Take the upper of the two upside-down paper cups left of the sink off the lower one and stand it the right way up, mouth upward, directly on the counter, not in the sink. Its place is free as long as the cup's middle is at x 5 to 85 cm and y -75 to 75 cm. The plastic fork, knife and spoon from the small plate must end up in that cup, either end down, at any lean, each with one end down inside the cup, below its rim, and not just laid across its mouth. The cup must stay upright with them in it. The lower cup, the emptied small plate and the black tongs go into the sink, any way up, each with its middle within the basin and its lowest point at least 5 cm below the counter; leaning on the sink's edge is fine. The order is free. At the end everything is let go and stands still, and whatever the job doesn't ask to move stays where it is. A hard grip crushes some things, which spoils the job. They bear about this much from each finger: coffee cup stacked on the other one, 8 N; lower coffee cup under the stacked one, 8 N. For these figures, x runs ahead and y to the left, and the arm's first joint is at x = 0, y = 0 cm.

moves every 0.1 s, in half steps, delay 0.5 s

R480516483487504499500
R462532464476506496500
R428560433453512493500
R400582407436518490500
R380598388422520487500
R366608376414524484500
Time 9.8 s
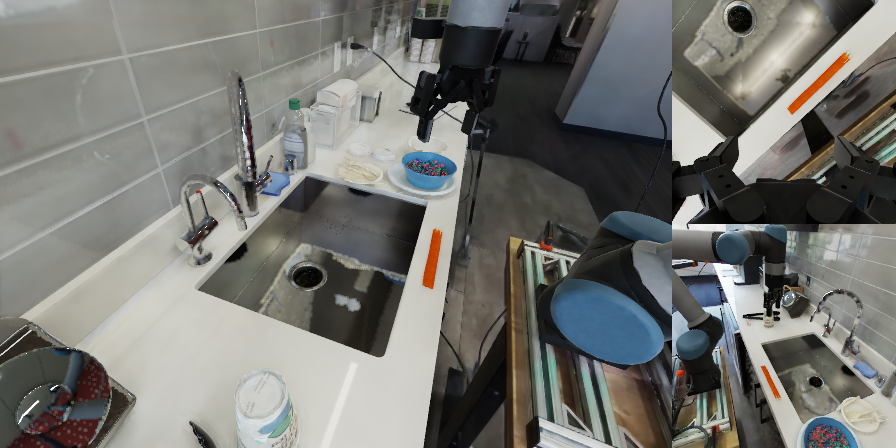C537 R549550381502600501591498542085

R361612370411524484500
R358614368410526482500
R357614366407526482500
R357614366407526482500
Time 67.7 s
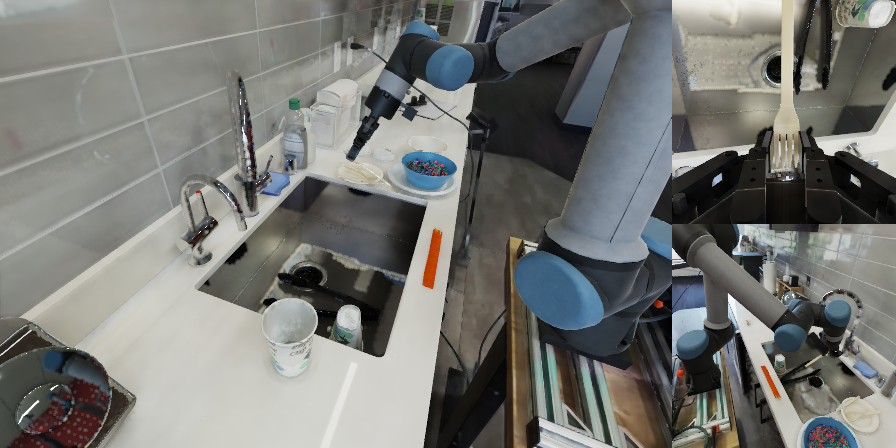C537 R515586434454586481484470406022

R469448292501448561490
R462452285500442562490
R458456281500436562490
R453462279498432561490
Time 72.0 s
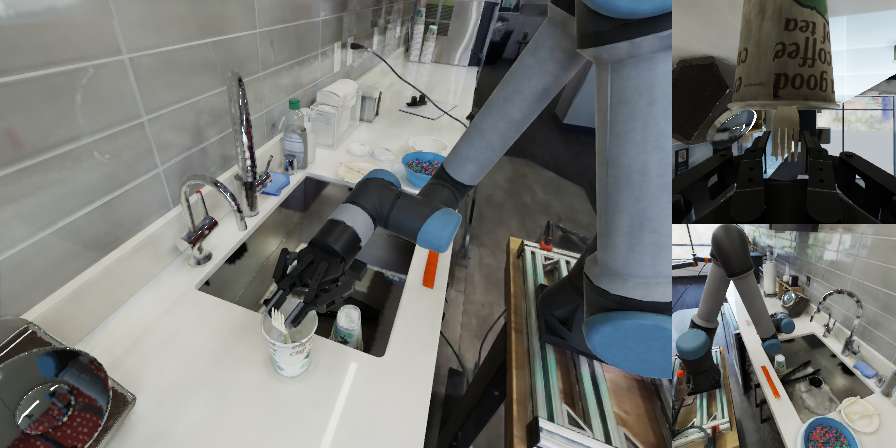C537 R486595322447526419584500445041

hold
hold
hold
hold
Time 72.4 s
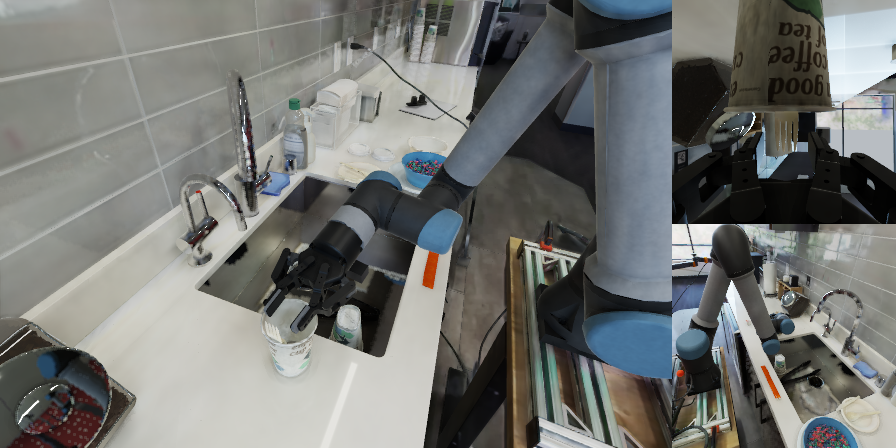C537 R487595322447526419584500445040

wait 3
R513486524
R527474547
R542470591503508492488
R553470625504514484488
R554482660507526470488
R553494684507536459490
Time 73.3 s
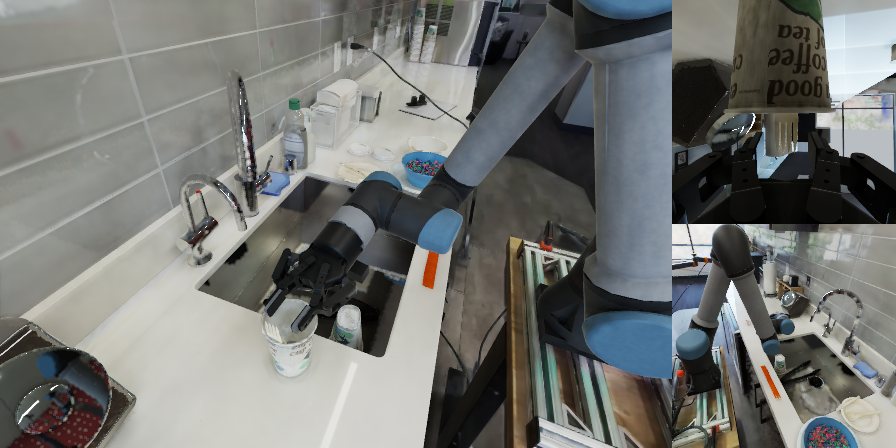C537 R487596322447526419584499445040

R550504701509544452500
R545512711509550446500
R544514718510552445500
R544516721510554442500
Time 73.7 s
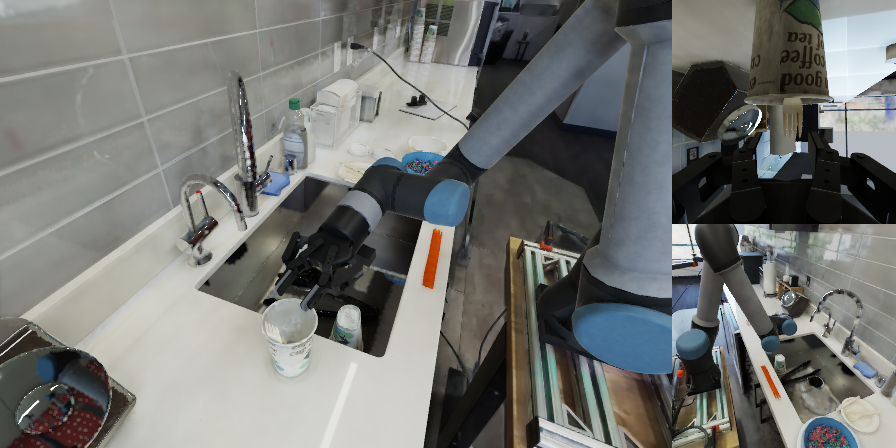C537 R491592334445529421581497442030

R542518722510554442500
R541518724510554442500
R541518724512554444500
R541520724512554444500
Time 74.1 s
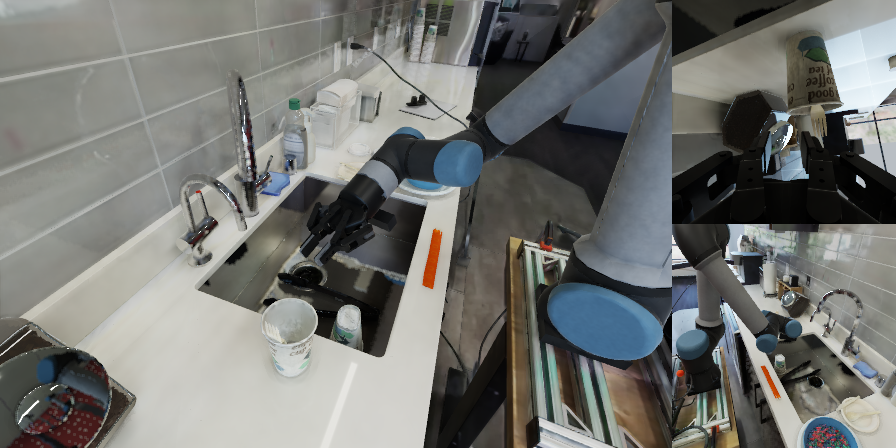C537 R497593358439543433568484428028

R540522725513552445500
R540524725513552445500
R540526725513550445500
R540528725513550445500
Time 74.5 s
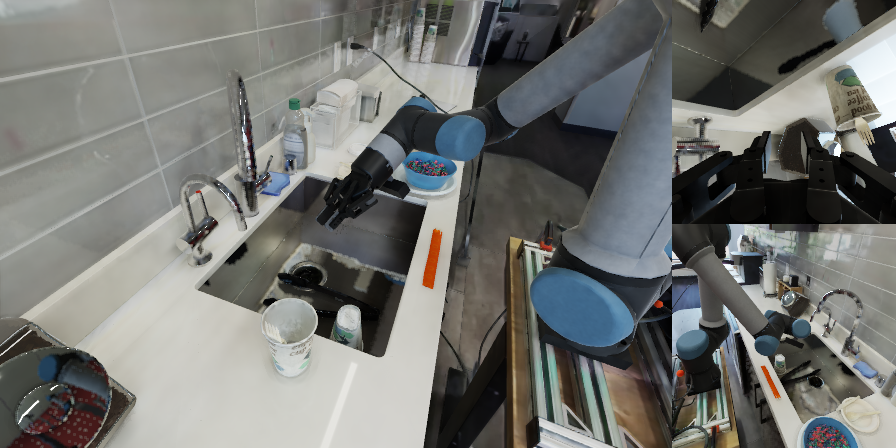C537 R501595381438559447548475416028

R537530725512550446500
R537532725512548446500
R535534724512548446500
R535536724512546446500
